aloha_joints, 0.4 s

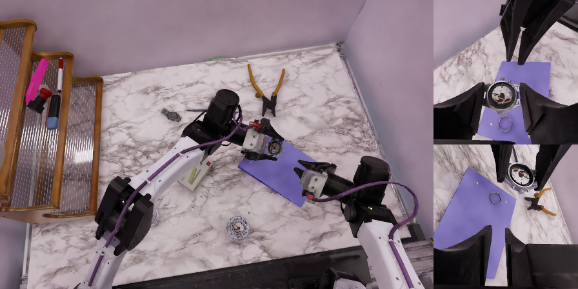R joints -15 68 31 -4 -58 -78, 316 -255 129, 59 73 -35, 74 -31 60, 18. L joints -40 137 114 -1 69 42, 361 -192 162, -35 -92 -16, -87 38 -32, 50. Camera 74 -24 891, 39 -1 -92, -6 -100 -1
[-0.701, 2.396, 1.986, -0.019, 1.199, 0.733, 0.58, -0.262, 1.195, 0.541, -0.073, -1.019, -1.356, 0.21]

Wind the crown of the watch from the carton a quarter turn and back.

[-0.653, 2.270, 1.758, 0.244, 1.235, 0.955, 0.09, -0.184, 1.183, 0.694, -0.121, -0.992, -1.239, 0.21]
